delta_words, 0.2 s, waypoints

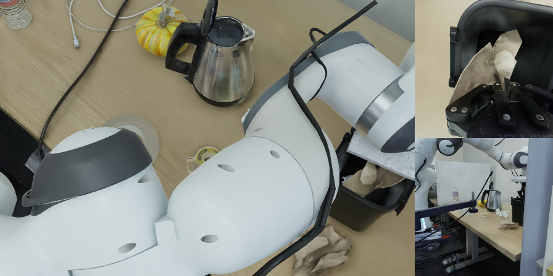R 307 841 417, 0 100 1, -89 0 46, 11. Camera 965, 0 88 48, 100 0 0

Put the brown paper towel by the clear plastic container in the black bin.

R right 2 down 13 tipaway 0 close 11
